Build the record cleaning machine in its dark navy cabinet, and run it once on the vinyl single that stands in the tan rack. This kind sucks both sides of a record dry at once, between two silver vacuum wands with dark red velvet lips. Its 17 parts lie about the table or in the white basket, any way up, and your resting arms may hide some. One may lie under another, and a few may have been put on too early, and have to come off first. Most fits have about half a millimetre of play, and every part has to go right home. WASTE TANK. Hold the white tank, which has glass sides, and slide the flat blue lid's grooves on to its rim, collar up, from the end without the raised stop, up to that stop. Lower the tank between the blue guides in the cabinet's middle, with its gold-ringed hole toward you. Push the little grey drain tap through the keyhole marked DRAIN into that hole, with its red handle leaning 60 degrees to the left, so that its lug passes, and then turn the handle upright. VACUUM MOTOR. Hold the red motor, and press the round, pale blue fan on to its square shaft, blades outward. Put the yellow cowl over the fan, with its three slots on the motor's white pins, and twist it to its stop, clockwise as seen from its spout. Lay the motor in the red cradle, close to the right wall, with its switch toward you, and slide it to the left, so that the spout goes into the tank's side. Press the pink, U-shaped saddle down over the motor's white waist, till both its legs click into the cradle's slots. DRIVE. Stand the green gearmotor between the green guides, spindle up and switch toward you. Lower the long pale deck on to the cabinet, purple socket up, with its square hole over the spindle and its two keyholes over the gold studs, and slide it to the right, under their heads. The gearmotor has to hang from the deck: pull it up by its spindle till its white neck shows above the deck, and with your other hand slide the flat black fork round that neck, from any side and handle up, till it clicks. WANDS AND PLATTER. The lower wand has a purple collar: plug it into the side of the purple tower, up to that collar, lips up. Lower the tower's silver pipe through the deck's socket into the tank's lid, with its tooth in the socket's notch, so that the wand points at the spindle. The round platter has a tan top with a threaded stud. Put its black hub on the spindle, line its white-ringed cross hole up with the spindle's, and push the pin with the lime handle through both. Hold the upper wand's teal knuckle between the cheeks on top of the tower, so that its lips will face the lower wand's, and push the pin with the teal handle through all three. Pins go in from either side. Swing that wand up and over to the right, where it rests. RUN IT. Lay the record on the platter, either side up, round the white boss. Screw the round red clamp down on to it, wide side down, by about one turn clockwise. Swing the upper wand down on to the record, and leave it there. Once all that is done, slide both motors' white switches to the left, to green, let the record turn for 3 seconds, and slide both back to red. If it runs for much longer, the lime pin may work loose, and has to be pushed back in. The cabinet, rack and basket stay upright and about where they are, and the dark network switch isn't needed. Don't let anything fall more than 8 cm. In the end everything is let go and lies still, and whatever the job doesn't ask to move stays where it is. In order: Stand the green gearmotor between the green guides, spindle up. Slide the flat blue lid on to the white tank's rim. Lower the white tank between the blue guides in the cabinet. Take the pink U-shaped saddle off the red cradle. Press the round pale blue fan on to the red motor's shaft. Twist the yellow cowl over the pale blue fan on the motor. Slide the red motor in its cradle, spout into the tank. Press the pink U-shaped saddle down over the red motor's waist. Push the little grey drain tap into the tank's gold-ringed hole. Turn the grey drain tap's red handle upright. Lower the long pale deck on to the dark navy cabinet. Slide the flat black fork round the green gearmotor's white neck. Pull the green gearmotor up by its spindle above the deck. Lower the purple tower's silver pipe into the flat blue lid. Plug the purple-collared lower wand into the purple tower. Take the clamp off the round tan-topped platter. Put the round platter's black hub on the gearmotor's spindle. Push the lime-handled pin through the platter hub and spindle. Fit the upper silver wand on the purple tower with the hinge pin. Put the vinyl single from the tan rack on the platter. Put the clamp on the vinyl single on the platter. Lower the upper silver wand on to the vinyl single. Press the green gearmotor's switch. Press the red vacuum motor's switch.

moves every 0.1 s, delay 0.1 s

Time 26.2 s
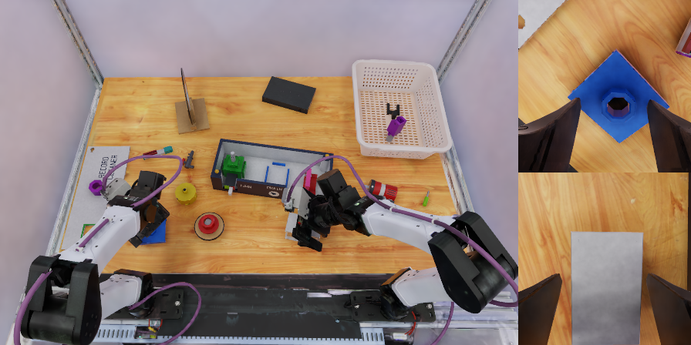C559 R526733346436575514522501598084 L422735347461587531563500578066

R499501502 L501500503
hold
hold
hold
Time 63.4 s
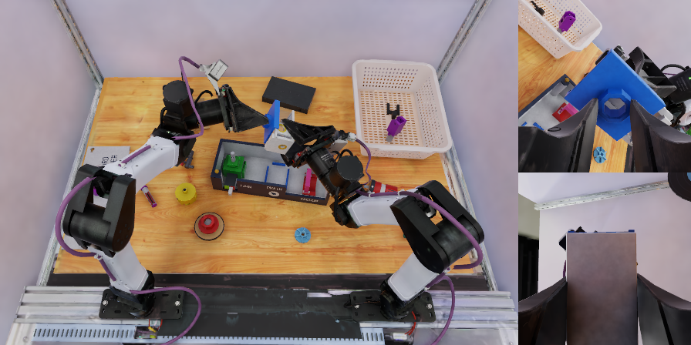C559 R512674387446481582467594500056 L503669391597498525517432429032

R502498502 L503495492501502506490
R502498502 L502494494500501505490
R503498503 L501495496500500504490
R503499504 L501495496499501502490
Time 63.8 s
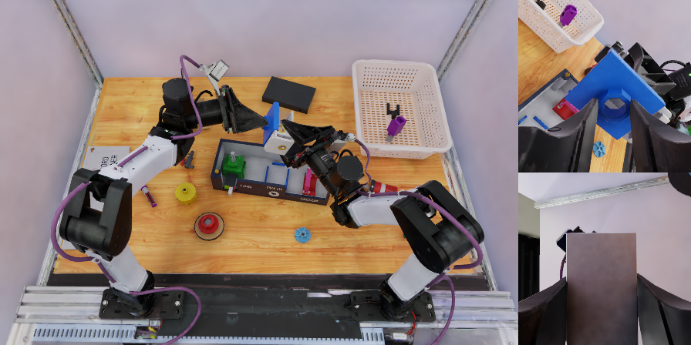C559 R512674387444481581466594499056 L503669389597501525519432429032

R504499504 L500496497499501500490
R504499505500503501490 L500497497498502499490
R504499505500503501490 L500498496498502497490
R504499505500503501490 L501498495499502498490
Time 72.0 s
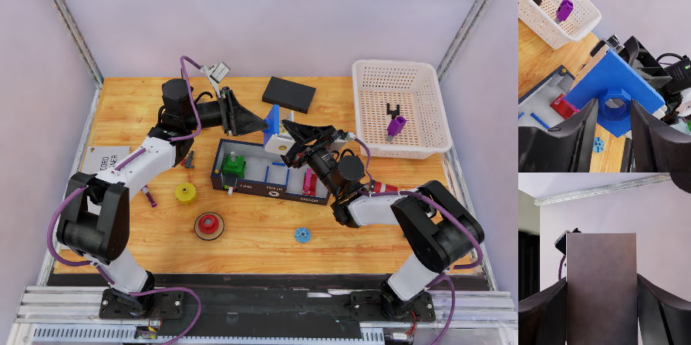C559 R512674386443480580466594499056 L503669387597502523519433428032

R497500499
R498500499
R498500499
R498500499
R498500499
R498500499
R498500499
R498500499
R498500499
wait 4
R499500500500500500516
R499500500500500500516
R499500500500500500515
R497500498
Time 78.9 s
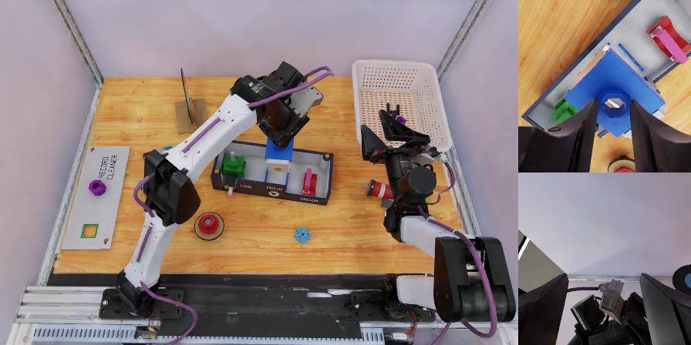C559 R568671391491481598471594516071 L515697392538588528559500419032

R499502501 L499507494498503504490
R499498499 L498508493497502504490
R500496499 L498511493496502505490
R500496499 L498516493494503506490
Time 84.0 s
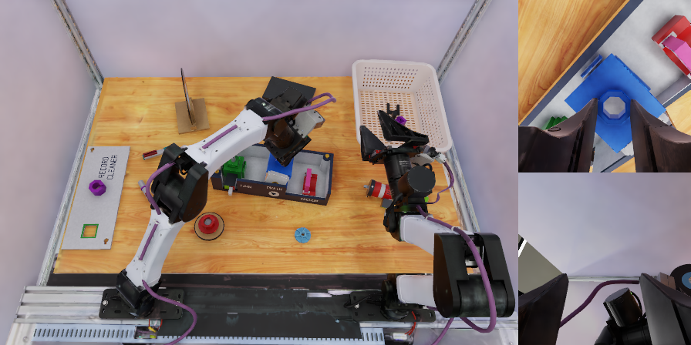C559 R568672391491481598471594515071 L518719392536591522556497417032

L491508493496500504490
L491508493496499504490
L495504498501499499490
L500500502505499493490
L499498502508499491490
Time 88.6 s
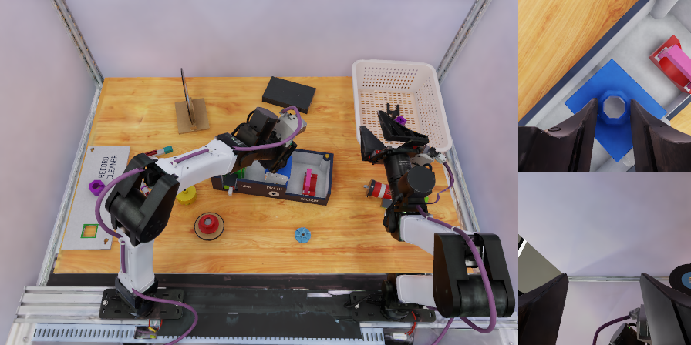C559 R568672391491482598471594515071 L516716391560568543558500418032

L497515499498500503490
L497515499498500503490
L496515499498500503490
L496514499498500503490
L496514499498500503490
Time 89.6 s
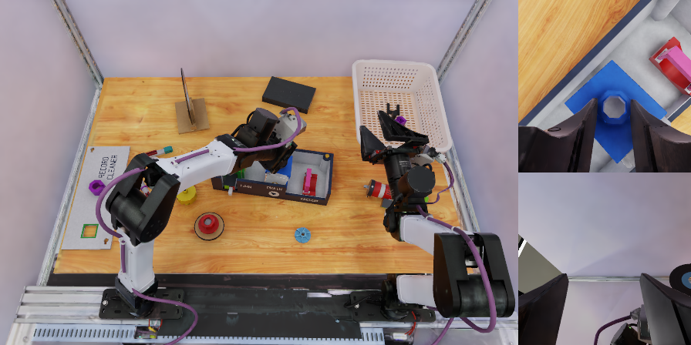C559 R568672391491482598471594515071 L517717391562566544558500418032

L498494502508500490490
L495489502508499490490
L496488501508500490490
L495489500508500490490
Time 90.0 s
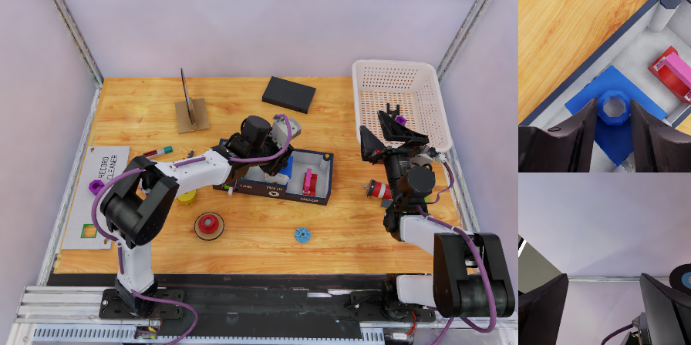C559 R568672391491482598471594515071 L517717391567557548558500418032

L495489500508500490490
L495492500506500493490
L495495500504500495490
L496496500
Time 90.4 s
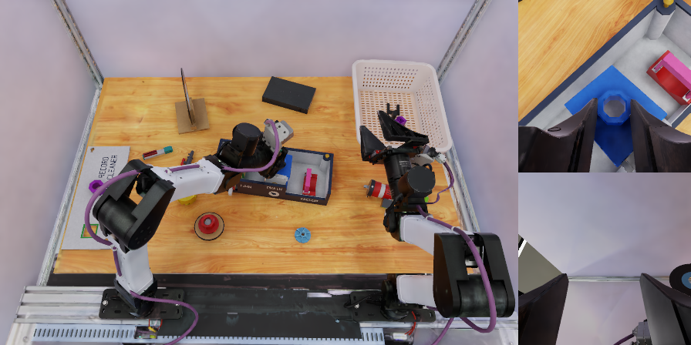C559 R568672391491482598471594515071 L515715390572547551558500419032

L496498500501500500490
L497498500
L497498500
L497498500
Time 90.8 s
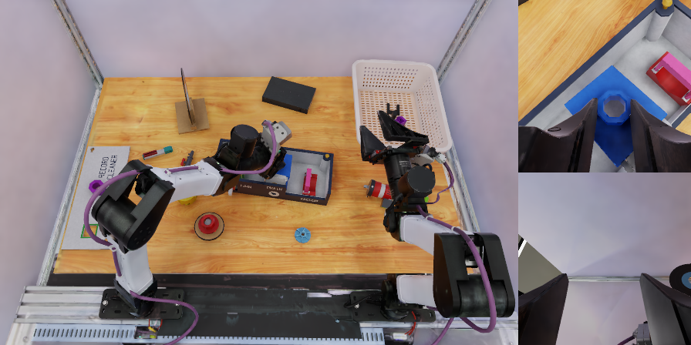C559 R568672391491482598471594515071 L515715390573545552558500419032

L497499501
L497499501
L497500500
L497501500
L498501501
L498502501
L497503500
L498503500
L497504500
L497505501
L498505501
L498506500
L498507501
L497507501
L497508501
L497508501
L498509500
L497510501
L497511501
L498511501
L497512501
L497512501
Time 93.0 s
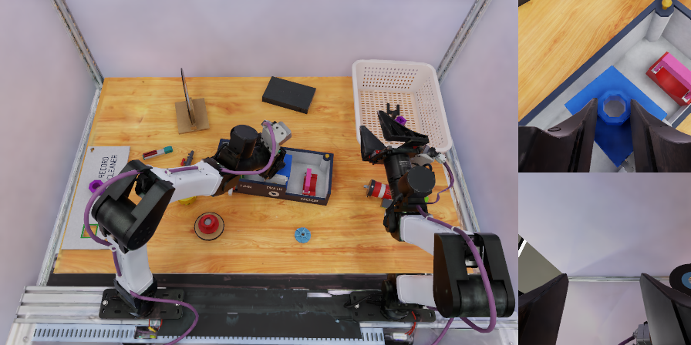C559 R568672391491482598471594515071 L515715390573544552558500419032

L498513501
L497514501
L497514501
L497515501
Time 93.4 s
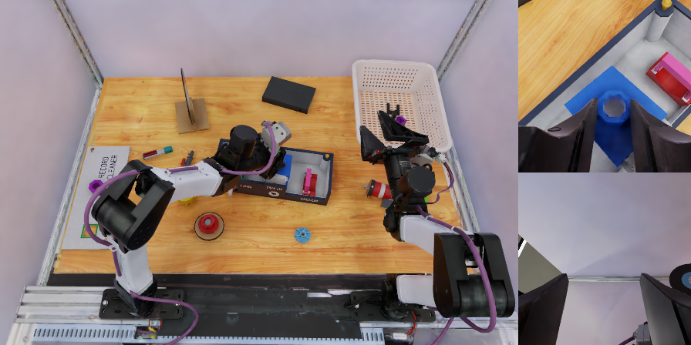C559 R568672391491482598471594515071 L515715390573544552558500418032

L497516501
L497517501
L497517501
L497517501
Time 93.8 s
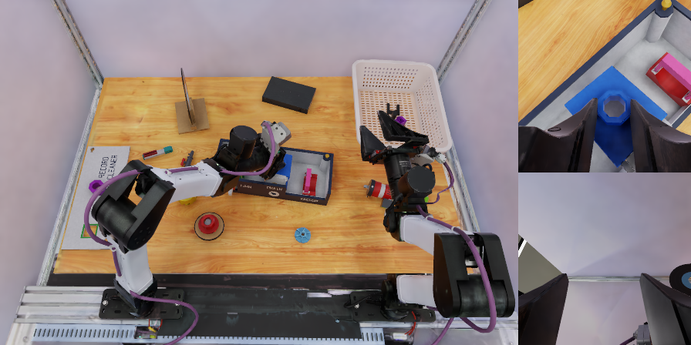C559 R568672391491482598471594515071 L515715390573544552558500418032

L497517501
L497517501
L497517501
L497517501
L497517501
L497517501
L497517501
L498511502502499499490
L499505504505499495490
L499502503506499493490
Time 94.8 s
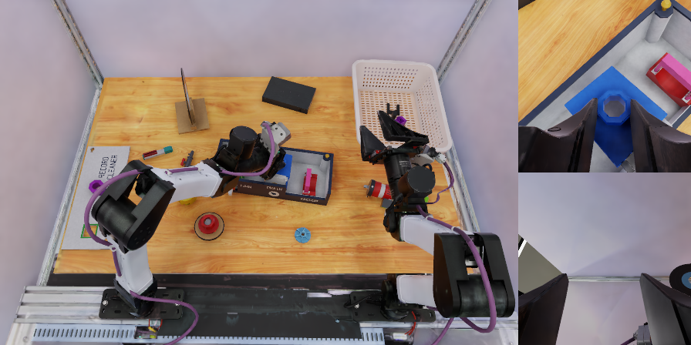C559 R568672391491482598471594515071 L515715390574543552558500418032

L498499503506499492490
L498497503506499491490
L498495503507499491490
L499494503507500491490
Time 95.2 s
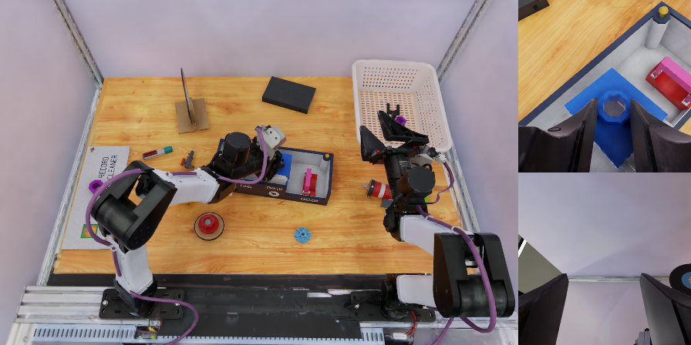C559 R568672391491482598471594515071 L515715390576534555558501419032

L499493503507500491490
L499495503505500492490
L499497503504499494490
L500498503503499496490
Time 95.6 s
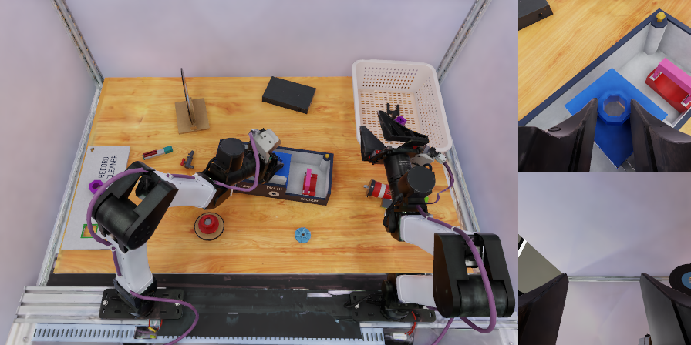C559 R568672391491482598471594515071 L514714389578527556558501419032

L501499503502500497490
L501500504501500497490
L502500504
L502500504
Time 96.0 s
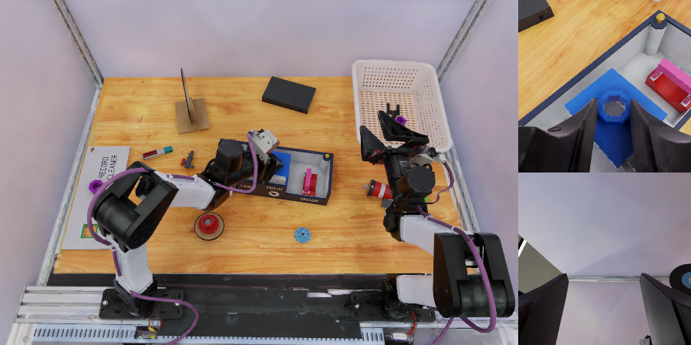C559 R568672391491482598471594515071 L513714389578526556558501419032

L502500504
L502501504
L502501503
L502501503
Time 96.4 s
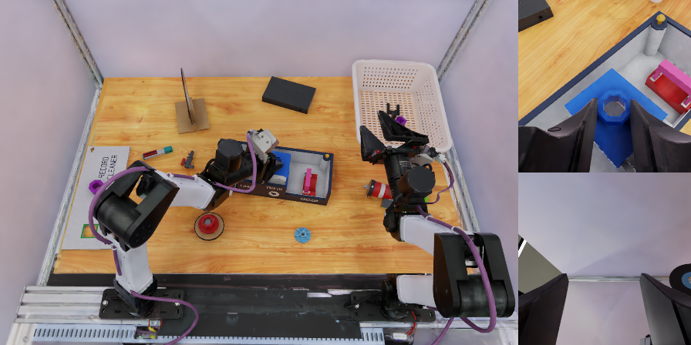C559 R568672391491482598471594515071 L513714389579525556558499419032

L501502502
L501502502
L501503501
L500503501
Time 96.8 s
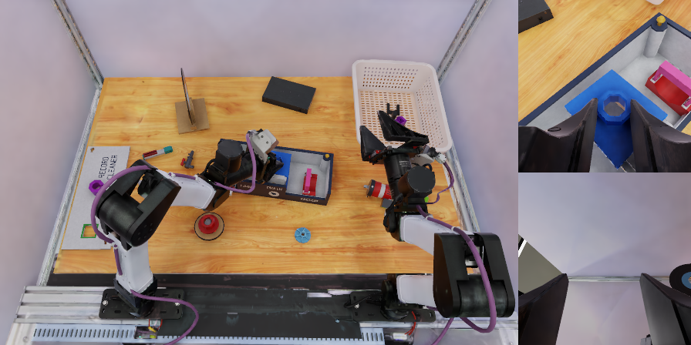C559 R568672391491482598471594515071 L514714390579524556558499419032

L500504501
L500505501
L500505501
L500506501
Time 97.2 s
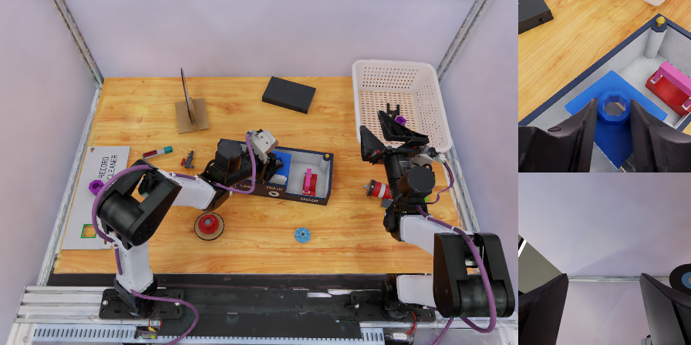C559 R568672391491482598471594515071 L514714390579523556558499419032

L500507501
L500507501
L499508501
L499508501
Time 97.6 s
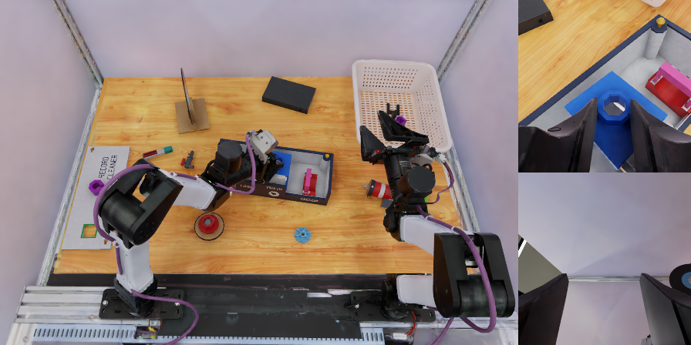C559 R568672391491482598471594515071 L514714390579523556558499419032

L499509500
L499509500
L499510500
L498510500
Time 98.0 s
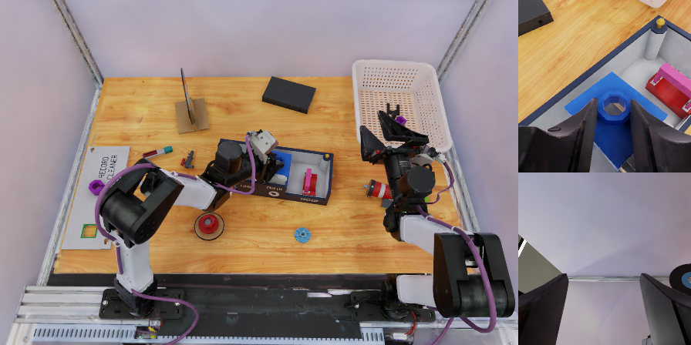C559 R568672391491482598471594515071 L514715390580522556558499418032

L498511500
L498511500
L498512500
L498513500499499503490
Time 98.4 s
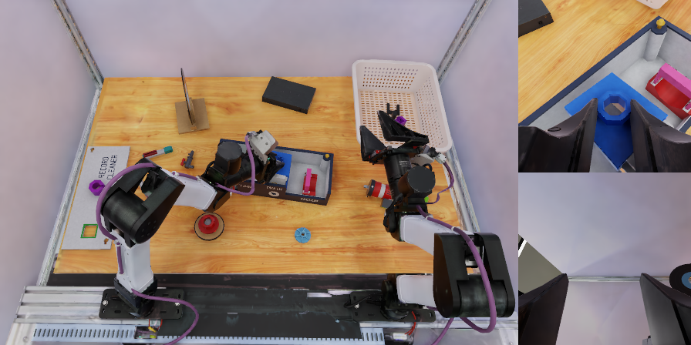C559 R568672391491482598471594515071 L514715390580521556558499418032

L498513500499499503490
L497514500499499503490
L497514499499499503490
L497515499499499503490
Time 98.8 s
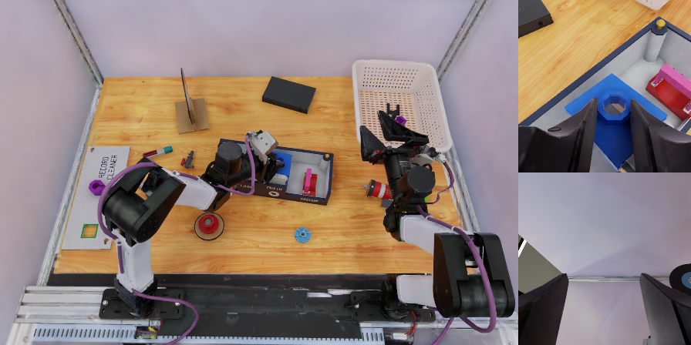C559 R568672391491482598471594515071 L514715390580520557558499418032

L497516499499499504490
L497516499498499504490
L497517499498499504490
L497517499498499504490
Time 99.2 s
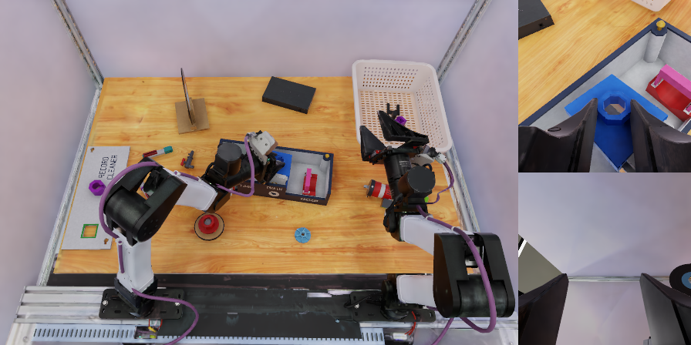C559 R568672391491482598471594515071 L514715390580519557558500418032

L497517499498499504490
L496517499498499505490
L496517498498499505490
L496517498498499505490
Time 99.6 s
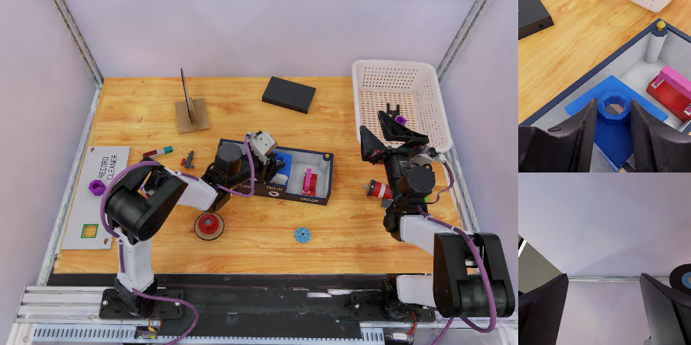C559 R568672391491482598471594515071 L515715390580519557558500418032

L496516498498499505490
L496517498497499505490
L496517498497499505490
L498511498499499503490
L501505499501499501490
L503498499503500499490
L506491499505500497490
L505490502506500495490
L503489505507500494490
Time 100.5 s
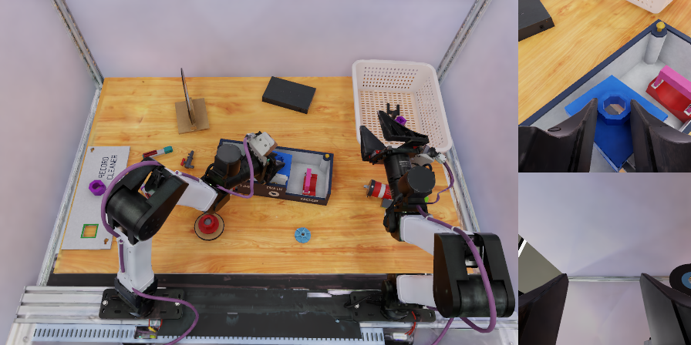C559 R568672391491482598471594515071 L515715390580518557558500418032

L502491505506499494490
L504485504507500494490
L505481503506500494490
L505482503506500494490
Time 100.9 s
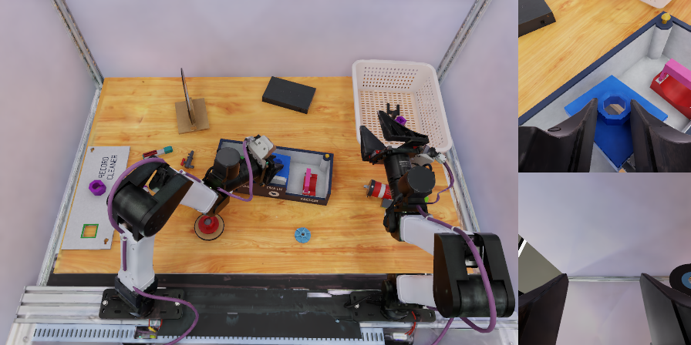C559 R568672391491482598471594515071 L514718391580517558559501419032

L505485503506500494490
L506488503506500494490
L506490503505500495490
L505493502503500496490
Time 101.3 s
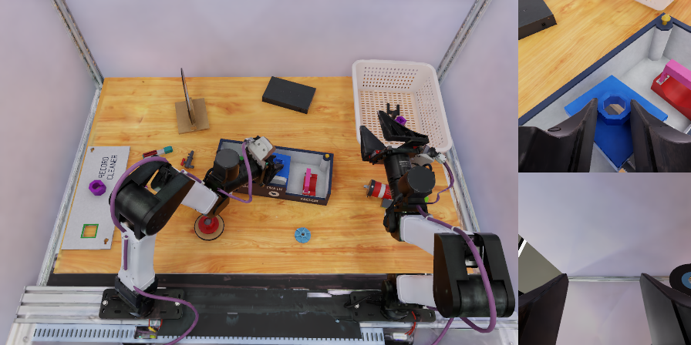C559 R568672391491482598471594515071 L514718391580515558559502419032

L505493501502500496490
L505493501502500496490
L504493501502500497490
L504493501502500497490
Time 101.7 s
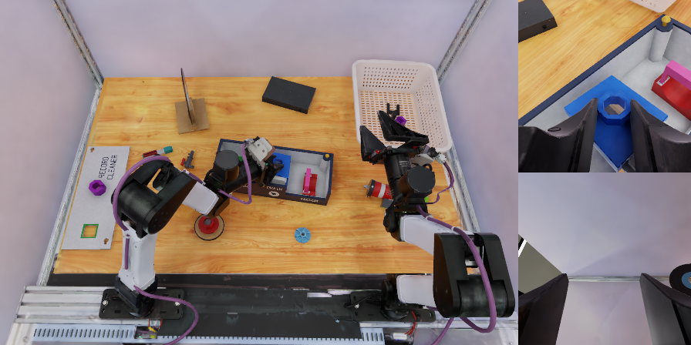C559 R568672391491482598471594515071 L514718391580514558559502419032

L504493501501500497490
L504493501501500497490
L504493501501500497490
L504493501501500497490
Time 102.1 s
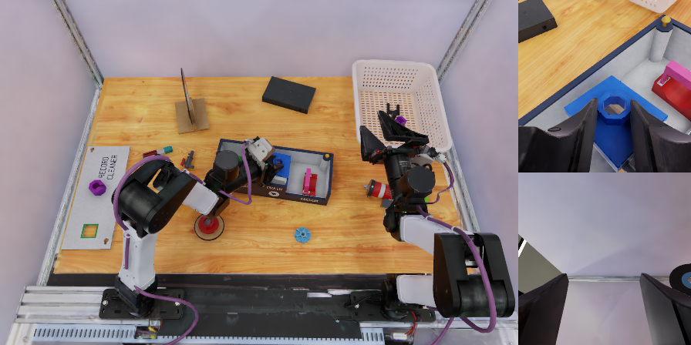C559 R568672391491482598471594515071 L514718391580514558559502419032

L504493501
L504493501
L503493502
L503494500497500503490
L503494498493500508490
L502495496490500513490
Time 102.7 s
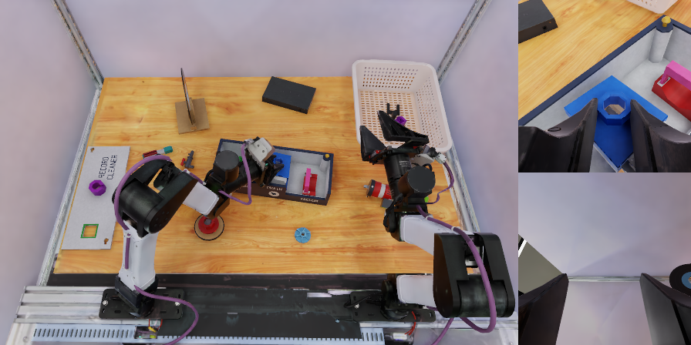C559 R568672391491482598471594515071 L514718391580514558559502419032

L501496495487500518490
L500499492486500520490
L500501491486501521490
L499504491486501522490
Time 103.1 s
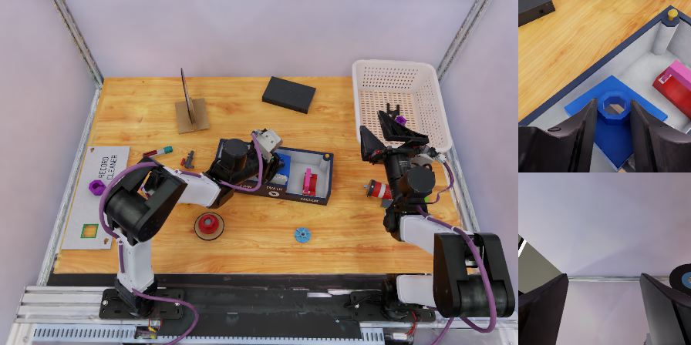C559 R568672391491482598471594515071 L515718392576530558560501420032

L498505491485502522490
L497508490484501523490
L495509489483501524490
L494511489483501524490
